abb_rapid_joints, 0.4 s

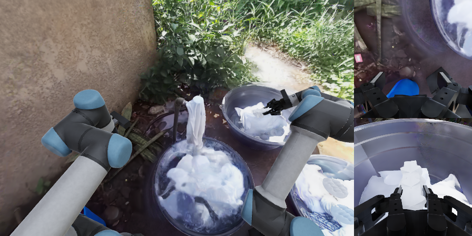R joints -220 -41 66 -85 -48 -131, 704 -531 192, 14 76 -64, 98 -18 0, 30. L joints -204 -116 117 -89 -91 17, 322 331 417, -4 0 -100, -66 -75 2, 85. Camera -46 80 1026, 66 -1 -75, -5 -100 -3
T_ROB_R: MoveAbsJ [-219.7,-40.9,66.3,-84.6,-48.0,-131.4], vmax, fine, tool0;
T_ROB_R: g_MoveTo 29.7;
T_ROB_L: MoveAbsJ [-204.3,-116.3,117.1,-89.0,-91.1,16.7], vmax, fine, tool0;
T_ROB_L: g_MoveTo 85.0;

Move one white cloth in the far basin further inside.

T_ROB_R: MoveAbsJ [-219.9,-41.4,67.2,-85.2,-48.1,-131.6], vmax, fine, tool0;
T_ROB_R: g_MoveTo 0.2;
